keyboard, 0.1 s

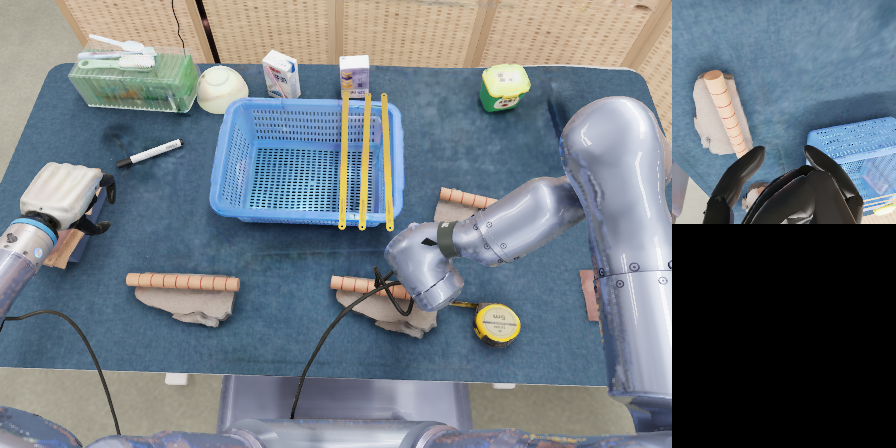R 117 760 289, -46 83 -31, 17 42 89, 41, tips -31 94 115, -50 126 135, -46 76 90, -56 72 72, -63 75 50. L -384 665 368, 43 89 12, 10 -18 98, 31, tips 22 94 113, 47 121 135, 39 78 83, 46 78 64, 56 80 46. Camera 826, -1 89 46, 100 2 0

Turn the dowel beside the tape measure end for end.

R> x1 L> z4
